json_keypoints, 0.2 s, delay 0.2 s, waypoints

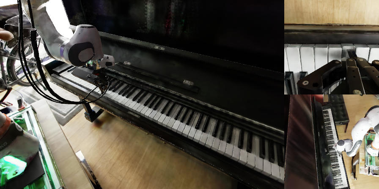R 399 118 7, -3 0 -100, -31 95 1, 1. Camera 209 -469 530, 45 56 -70, 76 -65 -4
{"arm": {"points": [403.1, 117.8, 127.0, 402.2, 107.8, 6.9, 395.8, 127.5, 7.1]}}

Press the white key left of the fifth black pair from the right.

{"arm": {"points": [404.3, 114.5, 126.1, 406.8, 106.0, 6.0, 400.5, 125.2, 6.2]}}
